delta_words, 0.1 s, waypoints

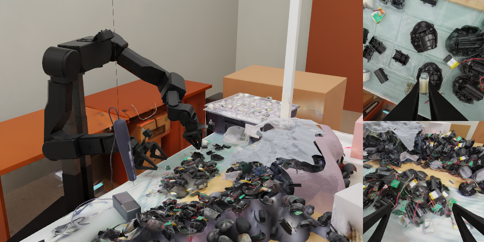R -86 719 1496, 88 35 -33, -34 -3 -94, 99. L 76 744 1709, 32 95 5, -29 15 -94, 14. Camera 804, 0 34 94, 100 0 0

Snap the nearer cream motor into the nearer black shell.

R right 0 L left 8 down 7 near 4 tipleft 2 close 14
